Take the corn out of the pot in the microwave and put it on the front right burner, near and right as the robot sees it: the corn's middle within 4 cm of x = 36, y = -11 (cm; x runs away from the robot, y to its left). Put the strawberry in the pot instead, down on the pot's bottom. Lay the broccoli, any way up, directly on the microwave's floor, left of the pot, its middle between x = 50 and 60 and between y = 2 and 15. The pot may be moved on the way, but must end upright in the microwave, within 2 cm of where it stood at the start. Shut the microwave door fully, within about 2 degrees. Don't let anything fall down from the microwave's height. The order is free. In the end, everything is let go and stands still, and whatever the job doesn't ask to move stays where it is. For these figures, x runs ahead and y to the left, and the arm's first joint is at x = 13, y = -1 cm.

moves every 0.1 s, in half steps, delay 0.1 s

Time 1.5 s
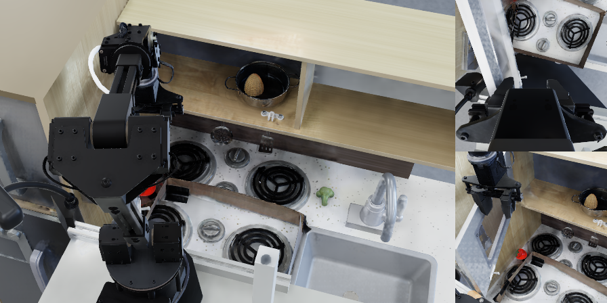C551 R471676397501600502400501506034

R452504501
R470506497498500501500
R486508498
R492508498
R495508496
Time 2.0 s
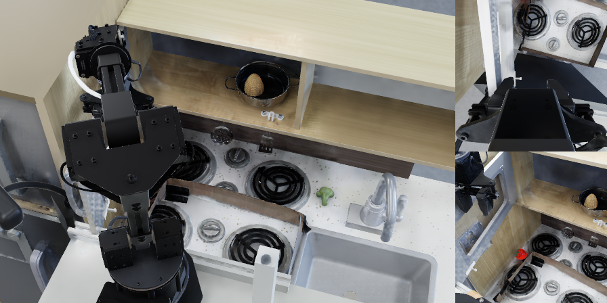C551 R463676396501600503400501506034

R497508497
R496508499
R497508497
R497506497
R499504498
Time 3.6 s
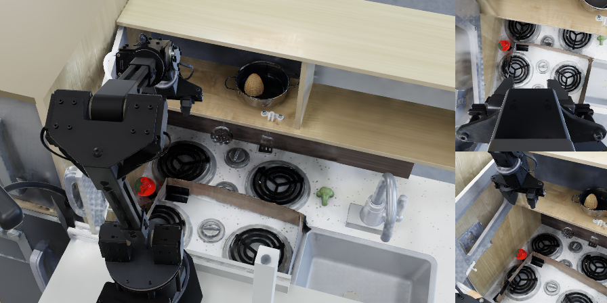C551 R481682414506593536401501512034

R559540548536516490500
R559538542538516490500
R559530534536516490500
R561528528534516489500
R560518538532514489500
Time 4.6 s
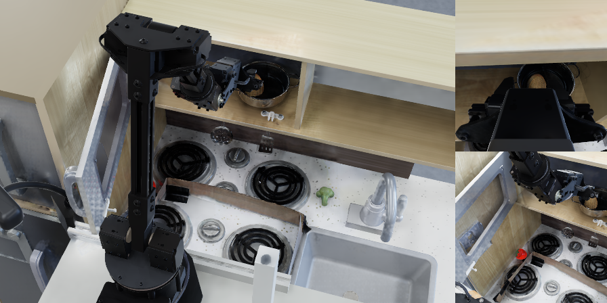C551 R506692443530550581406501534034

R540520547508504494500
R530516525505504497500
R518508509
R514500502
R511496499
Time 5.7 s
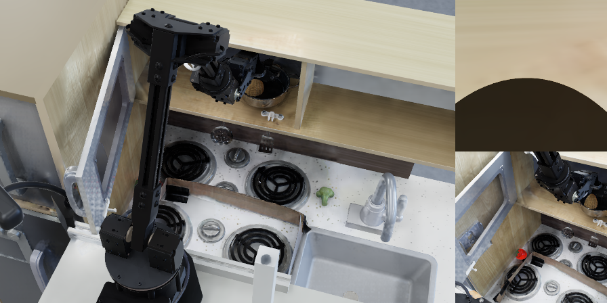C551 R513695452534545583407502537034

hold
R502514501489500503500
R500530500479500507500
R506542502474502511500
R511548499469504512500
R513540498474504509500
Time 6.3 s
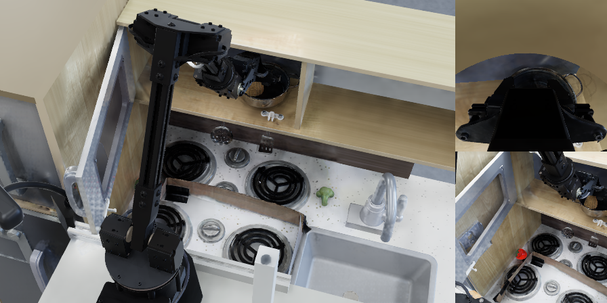C551 R514701452531557576407502537034

R516532496482502505500
R512522495489502503500
R508518494493502504500
R503510497495502503494
R502504499498502501494
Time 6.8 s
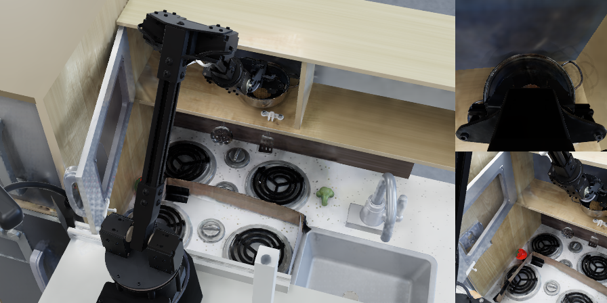C551 R516707452530567568407503538032

R501502498498502501488
R501502498498500499488
R499502498500500500488
R501500498500500500494
R499502498498500501494
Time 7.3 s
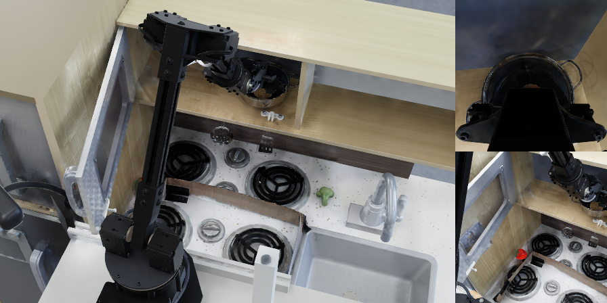C551 R517707452530567567408503539026

R499486498507500498494
R498470499514500494504
R500450500526500489500
R498438499533500487500
R498440499531498486500
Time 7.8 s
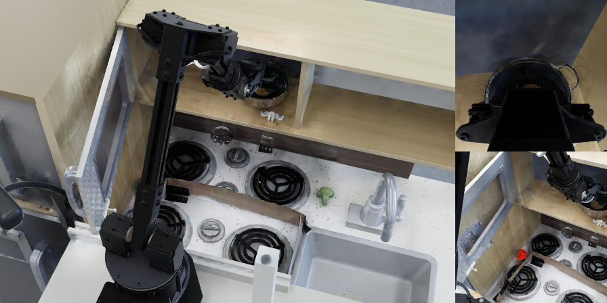C551 R517703452533558574408503539026

R499452498526500489500
R499472496514500496500
R499484498
R498488499
R500490500
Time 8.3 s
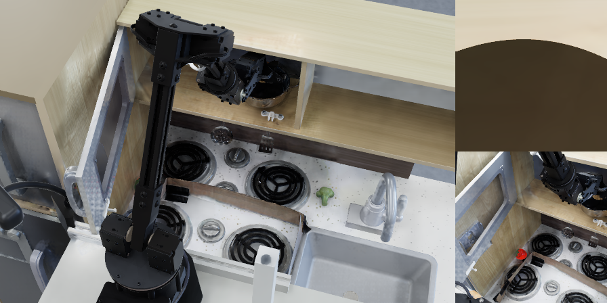C551 R516697451536546581408502539026

R500492500
R500492500
R500496500
hold
hold
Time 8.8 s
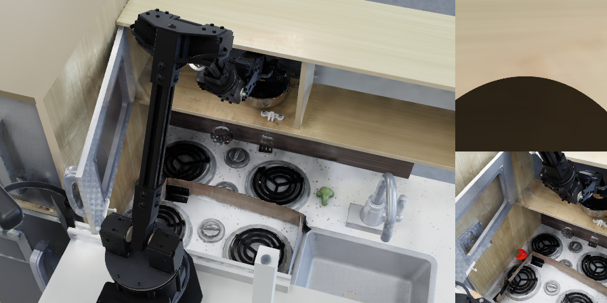C551 R516696451536545582408503539026

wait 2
R495498482
R490496462498502499500
R484496427495506503500
R478494404495506503500
R481512399495508503500
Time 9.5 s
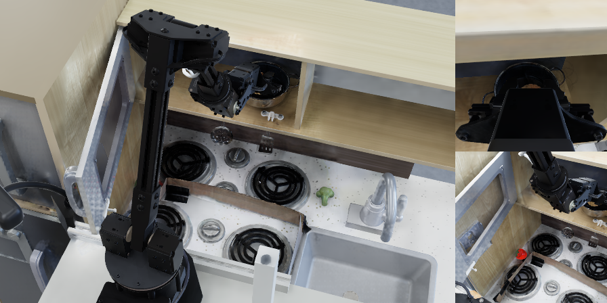C551 R513696441536547580408503539026

R486526406493510502500
R491556416488510507500
R495574424485510508500
R508594442485512508500
R516612453483512508500
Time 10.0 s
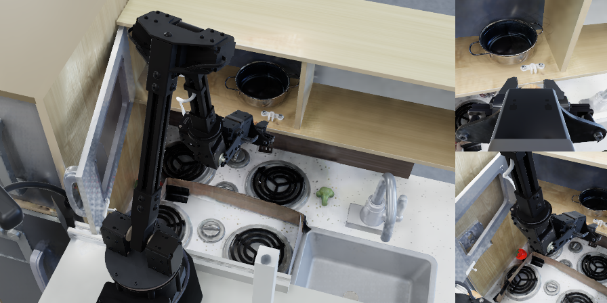C551 R511704420541551576412502547026

R517620455483514508500
R514624452483514510500
R511628449485514510500
R509628446487514509500
R501626440487514509500
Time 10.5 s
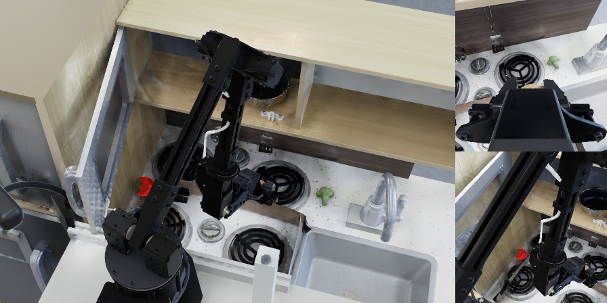C551 R515732410546561565417502556026

R494624436487514509500
R490608443488510507500
R486594448490508505500
R489568468495504503500
R491552481
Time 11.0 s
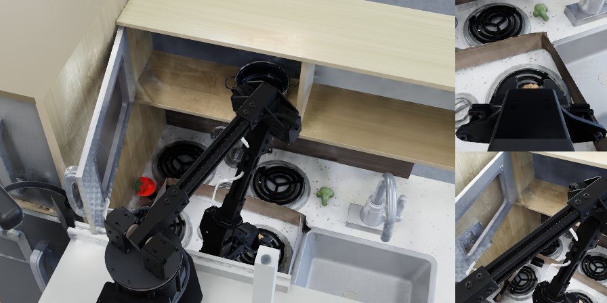C551 R515755399548566558422502562026

R495534490
R495524494
R497514495498500501523
R497508495498500501523
R497508495498500501514
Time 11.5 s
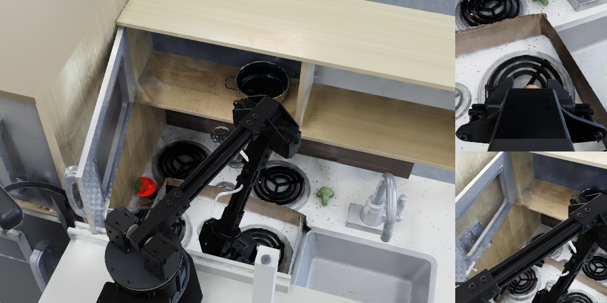C551 R514762397548567557422502563040

R497508495
R499506498
R497506497
R499506496
R499504498
hold
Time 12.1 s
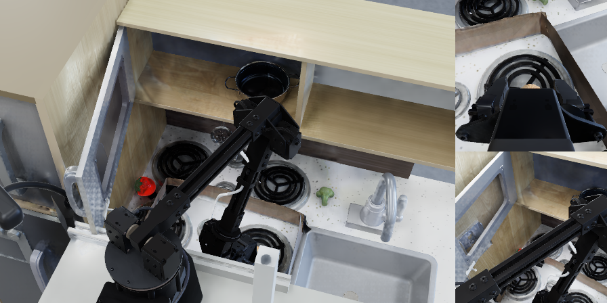C551 R514762397548567557422502563048

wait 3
R500482500
R501462502501500498500
R513454514498502501500
R526450526495502503500
R557458562498502499500
R583472589500502500500
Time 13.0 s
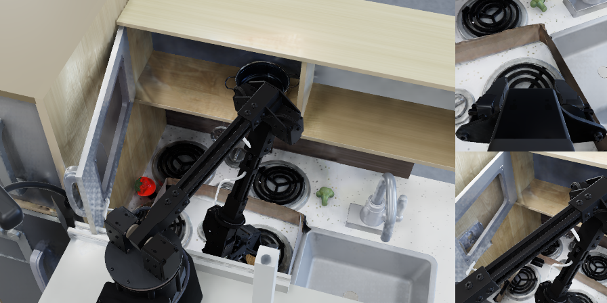C551 R516757399545572553423502563048

R593476596500504500500
R592476591498504499500
R584494583498504501500
R579510579497504503500
R575514572495502503500
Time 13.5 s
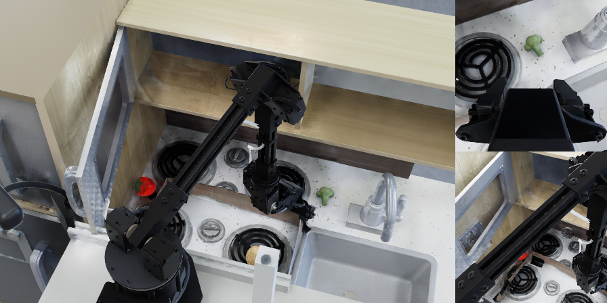C551 R534755418543577548423503564048

R571514571498502501500
R547514545497502503500
R530508527
R514504510
R504502501
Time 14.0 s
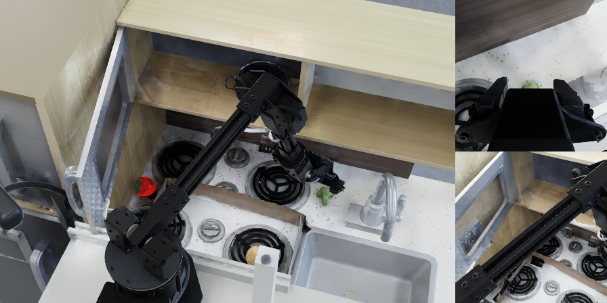C551 R549757434543578545424504565048

hold
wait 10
R503512503
R507522506498502501500
R508540509
R509550513498500501500
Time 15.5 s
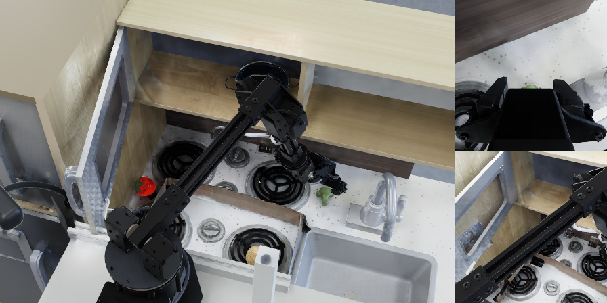C551 R551760435543579544425504566048

R504550509
R500546506496496501500
R499532504
R499518504
R499508504498498499494
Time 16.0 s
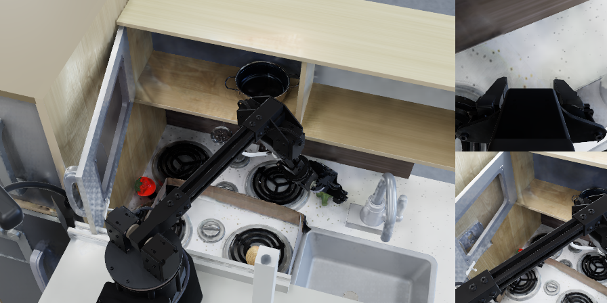C551 R553769436542580542425504567048

R499502504500498500494
R498498506500498500488
R499500504500498500488
R499500504501498498488
R497500503500500500488
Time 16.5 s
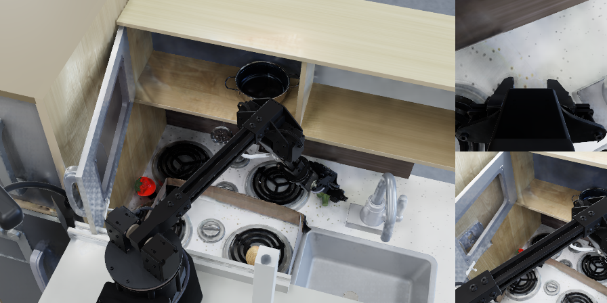C551 R553770436541581542425504566032

R499498502500500500488
R499498504501498498488
R499500502501498498494
R499500502500498500494
R499482502501500498494
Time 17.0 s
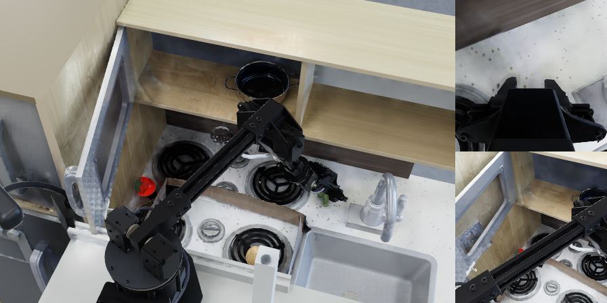C551 R553770436541581542425504566028

R501462502506500495504
R495444496506500495500
R495424494506500495500
R501426498507500496500
R499442498507500496500
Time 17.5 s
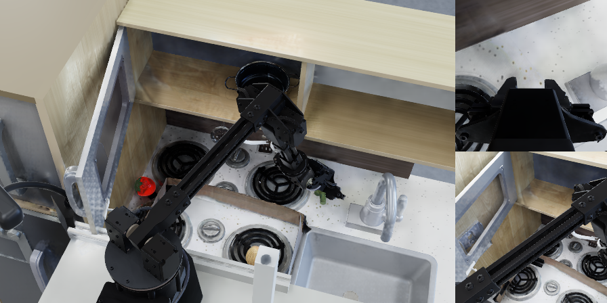C551 R550762434542580543425505565028

R500466500
R501484502
R505488504
R503490503
R503490503
R503490503
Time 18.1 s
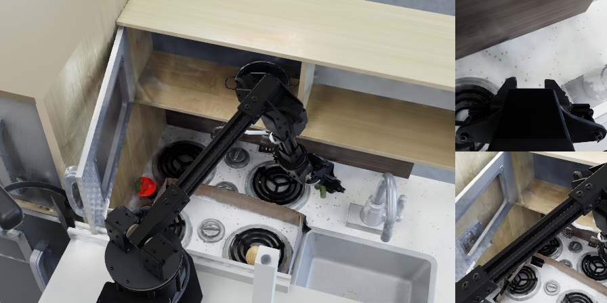C551 R550758433543579544424505565028

R503492503
R502496501
hold
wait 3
R482490499501498498500
R462478495503494497500
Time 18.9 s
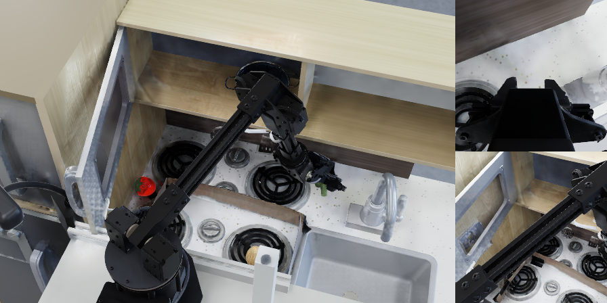C551 R550756433544578545425504566028

R439450482508490494500
R421430471511488491500
R414422467510486493500
R417420470510484493500
R420420483510482493500
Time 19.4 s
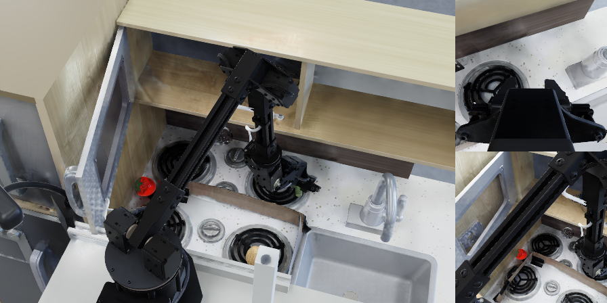C551 R536745426545572553422503562028

R421420494510482493500
R418420510510476493500
R416422517510472493500
R411424526510470495500
R404426530507466496500
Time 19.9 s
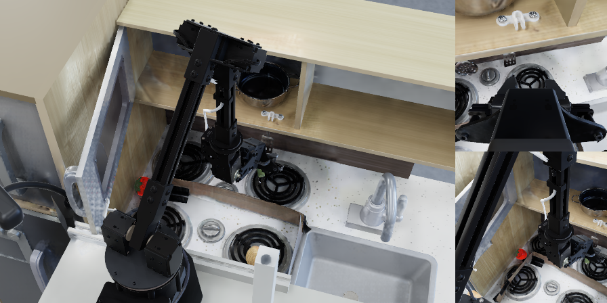C551 R514723424538563568412502547028

R399426533509464496500
R398428529509464496500
R408438538509466496500
R417444549511468497500
R433460560505474497500
